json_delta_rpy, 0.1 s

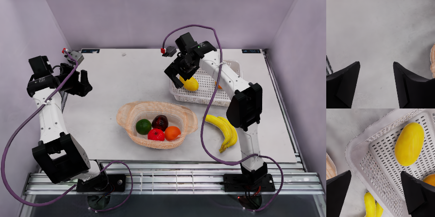R 423 -41 164, 33 33 -88, 78 -62 7, 83. L 340 369 240, 74 -34 -59, -41 -91 0, 59. Camera -204 30 933, 52 2 -85, 0 -100 -2

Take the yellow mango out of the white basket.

{"right": {"position": {"x": 10.6, "y": -7.0, "z": -5.4}, "rotation": {"roll": -0.5, "pitch": -0.1, "yaw": -1.3}, "grip": 1.00}}
